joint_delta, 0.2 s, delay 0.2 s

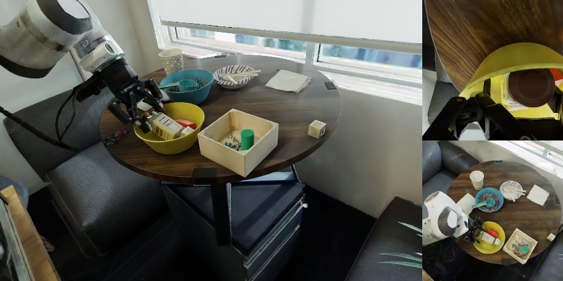R joints 11 -4 -10 -146 -54 139 120, 467 -75 61, 14 -51 -85, 97 25 2, 64. Camera 230 -574 386, 51 61 -61, 71 -70 -12

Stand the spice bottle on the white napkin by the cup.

R493519500512491511506456
